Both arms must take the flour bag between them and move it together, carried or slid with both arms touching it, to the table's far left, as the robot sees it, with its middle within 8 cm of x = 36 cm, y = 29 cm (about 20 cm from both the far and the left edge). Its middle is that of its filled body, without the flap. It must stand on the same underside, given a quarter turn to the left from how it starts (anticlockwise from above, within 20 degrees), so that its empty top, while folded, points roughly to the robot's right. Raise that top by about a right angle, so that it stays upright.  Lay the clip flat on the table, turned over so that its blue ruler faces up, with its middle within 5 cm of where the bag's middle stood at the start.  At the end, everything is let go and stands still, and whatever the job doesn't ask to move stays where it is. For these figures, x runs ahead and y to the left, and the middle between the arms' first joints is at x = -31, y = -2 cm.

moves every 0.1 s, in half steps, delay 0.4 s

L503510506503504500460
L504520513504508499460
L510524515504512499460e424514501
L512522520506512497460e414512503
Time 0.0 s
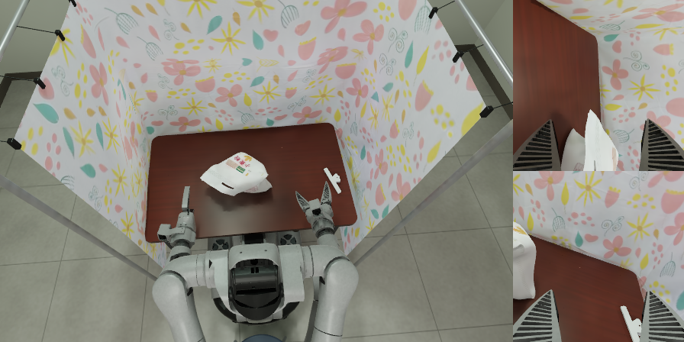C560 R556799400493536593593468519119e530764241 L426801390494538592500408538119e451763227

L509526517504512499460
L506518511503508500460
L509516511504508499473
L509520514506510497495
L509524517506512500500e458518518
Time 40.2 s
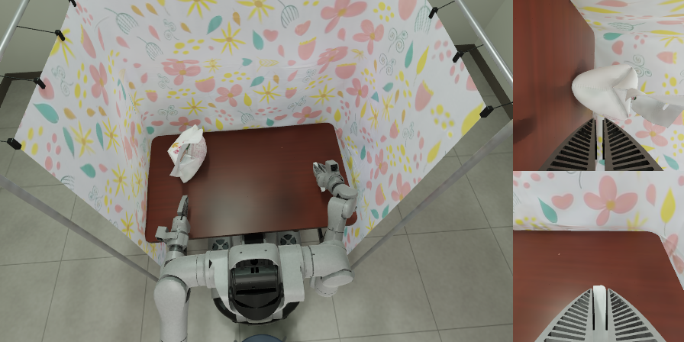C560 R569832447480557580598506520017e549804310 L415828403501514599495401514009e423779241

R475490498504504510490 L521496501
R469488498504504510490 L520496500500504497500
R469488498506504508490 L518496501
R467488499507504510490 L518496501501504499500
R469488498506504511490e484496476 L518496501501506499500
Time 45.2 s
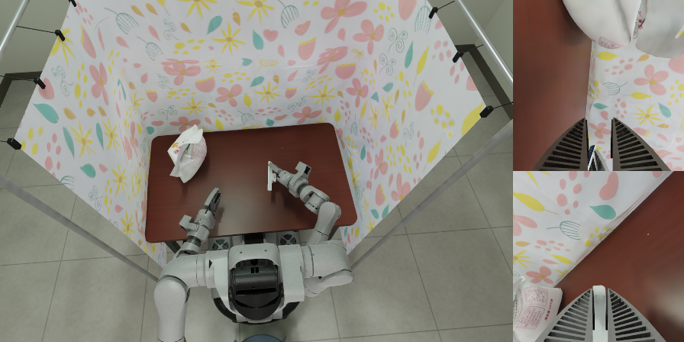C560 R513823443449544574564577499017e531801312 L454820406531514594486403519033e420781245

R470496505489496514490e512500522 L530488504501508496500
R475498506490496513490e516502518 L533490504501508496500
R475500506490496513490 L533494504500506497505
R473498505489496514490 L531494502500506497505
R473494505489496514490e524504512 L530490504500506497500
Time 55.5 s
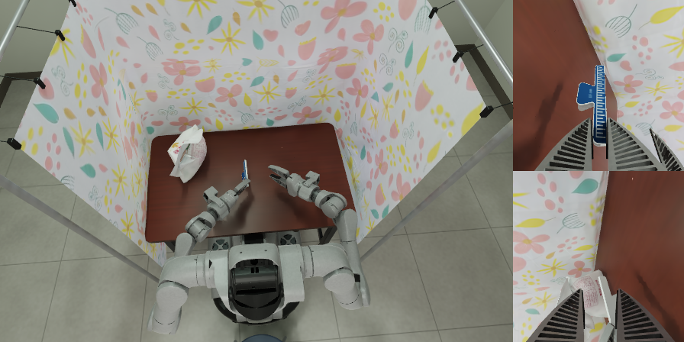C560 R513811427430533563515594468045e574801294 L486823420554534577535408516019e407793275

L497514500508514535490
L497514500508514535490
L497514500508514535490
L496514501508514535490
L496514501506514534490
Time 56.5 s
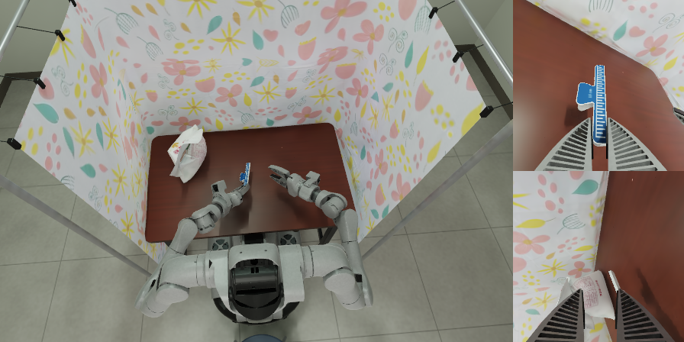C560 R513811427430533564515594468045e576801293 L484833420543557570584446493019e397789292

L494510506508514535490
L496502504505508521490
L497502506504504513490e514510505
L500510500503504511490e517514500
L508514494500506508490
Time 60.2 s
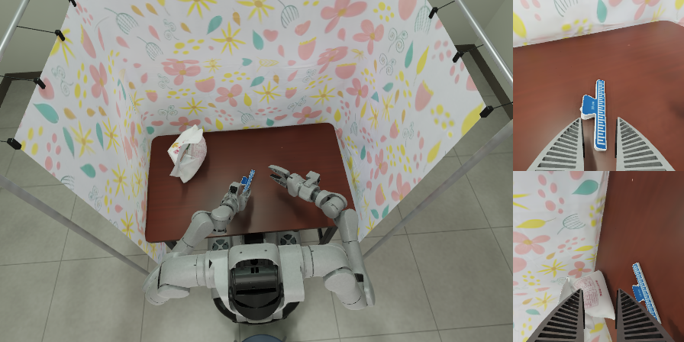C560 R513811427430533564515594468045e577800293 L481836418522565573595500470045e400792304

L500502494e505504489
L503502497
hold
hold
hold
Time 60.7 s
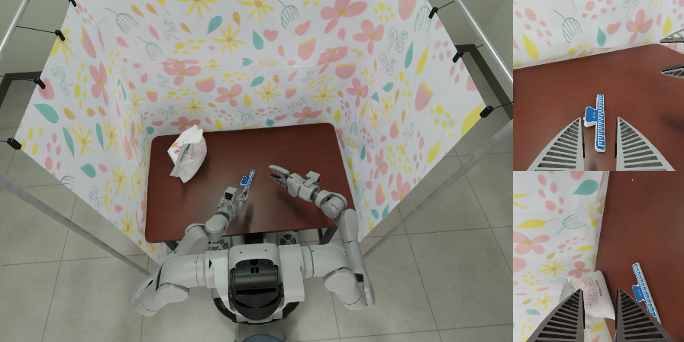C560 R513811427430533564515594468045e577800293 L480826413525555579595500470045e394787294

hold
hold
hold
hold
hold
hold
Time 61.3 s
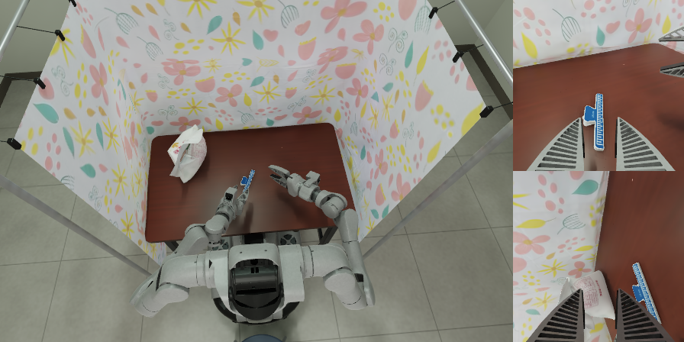C560 R513811427430533564515594468045e577800293 L480826413525556579595500470045e394788293

hold
hold
hold
hold
hold
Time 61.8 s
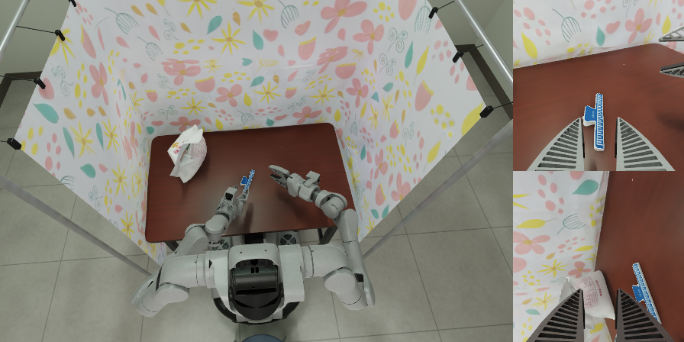C560 R513811427430533564515594468045e577800293 L480826413525556579595500470045e394788293

done
